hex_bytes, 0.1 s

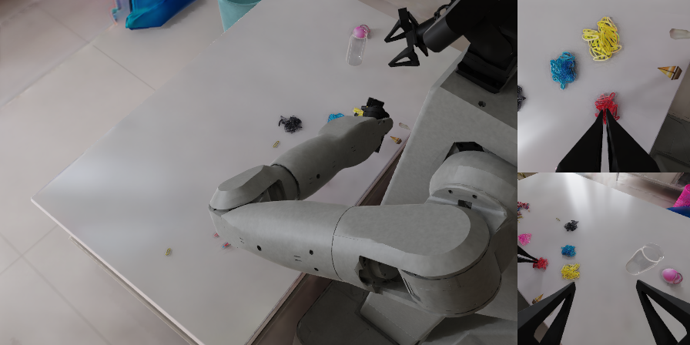R 373 1062 1049, -75 67 1, 1 0 100, 89. L 276 1177 818, 2 92 38, 94 12 -33, 5. Camera 1209, 0 85 52, 100 0 0

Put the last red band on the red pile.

8008008008008008000087FB8008147F97FC7FDFC5
